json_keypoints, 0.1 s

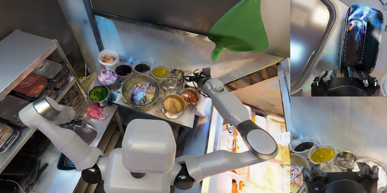R 654 -308 314, 78 25 -58, 29 -96 -1, 88. L 139 511 41, -53 14 -83, -85 -8 53, 27. Camera -89 -17 1141, 54 1 -84, 6 -100 2
{"right": {"points": [560.7, -337.8, 383.7, 638.1, -256.4, 315.1, 669.9, -359.4, 313.5]}, "left": {"points": [202.7, 493.9, 141.1, 118.7, 508.7, 53.4, 158.9, 512.7, 28.4]}}

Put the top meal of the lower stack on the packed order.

{"left": {"points": [216.8, 489.5, 161.8, 132.4, 504.5, 74.5, 173.0, 508.4, 49.1]}}
